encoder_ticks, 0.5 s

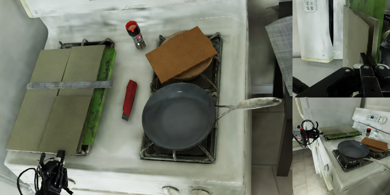R joints 20 13 34 -150 -116 95 69, 468 257 69, 98 -19 -6, -5 2 -100, 2. Camera 109 -230 901, 50 22 -84, -5 -96 -28
2272,2194,2433,341,732,3126,2836,2

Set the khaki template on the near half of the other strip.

2313,2235,2444,423,763,3079,2778,0
